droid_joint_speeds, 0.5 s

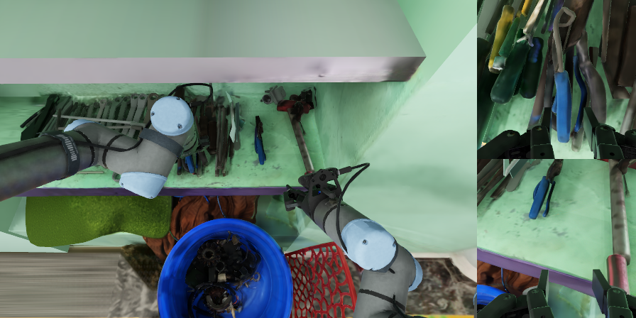R joints -24 -104 -142 8 59 36, 437 -155 86, 66 21 -72, 33 -94 3, 44. L joints -113 -112 -109 -36 102 -41, 536 167 80, 29 10 -95, 33 -95 0, 32. Camera 148 2 756, 48 1 -87, 4 -100 0

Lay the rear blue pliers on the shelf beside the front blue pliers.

[0.04, 0.31, -0.37, 0.00, 0.19, 0.04, 0.49, 0.00, 0.00, 0.00, 0.00, 0.00, 0.00, 0.64]
